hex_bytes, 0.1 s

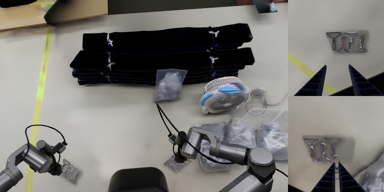R 188 1235 245, -6 100 3, 75 3 66, 9. L -457 1193 181, -2 100 3, 85 4 -52, 50. Camera 1299, -1 90 44, 100 1 0

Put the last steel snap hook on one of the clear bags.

7EA8167FD800800800FFF80080080080080080082D
